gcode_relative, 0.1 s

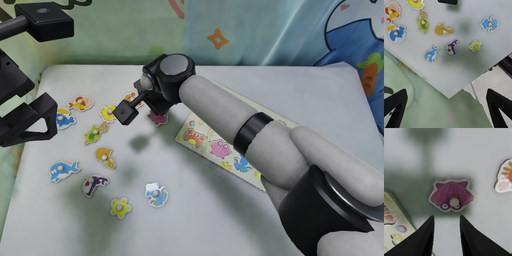R 533 -11 52, 0 -2 -100, 78 62 -1, 28. L 398 148 316, -2 -3 -100, -69 -72 3, 89. Camera 251 -48 607, 37 -7 -93, -5 -100 6

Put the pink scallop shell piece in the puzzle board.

T1 G91 G1 X0.8 Y0.5 Z-1.6 A0.0 B0.0 C0.5 S27.3
